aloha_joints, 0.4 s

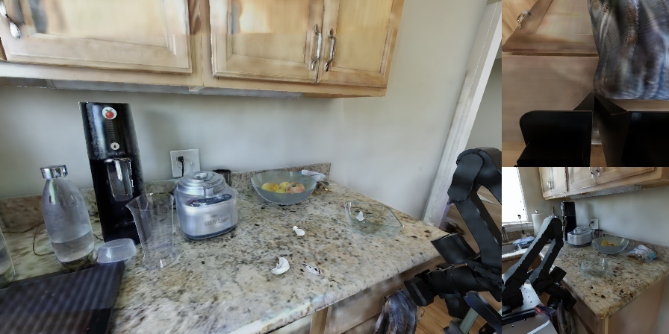R joints 2 135 7 77 2 -178, 257 3 -103, 63 -1 -78, 0 100 -1, 0. Camera 4 661 422, 88 -37 -29, -39 -92 2
[0.034, 2.363, 0.131, 1.343, 0.027, -3.114, 0.00]

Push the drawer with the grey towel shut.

[0.032, 2.427, 0.145, 1.432, 0.026, -3.115, 0.00]
